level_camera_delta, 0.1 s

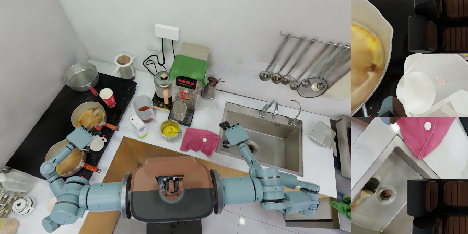R 331 1112 456, 17 99 -2, -11 0 -99, 119, tips -77 -51 121, -113 -186 107, -89 -198 103, -14 -82 62, 5 -92 53. L -520 1132 437, -31 95 0, 17 5 98, 87, tips -69 62 114, -96 168 113, -68 172 112, -12 82 61, 8 91 52. Camera 1329, 1 88 48, 100 -1 0

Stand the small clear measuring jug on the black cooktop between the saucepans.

R500500500500500500503t501499500i500501500m501501501r500500500l500500500 L500503500500500500452t500500500i500501500m500501500r500500500
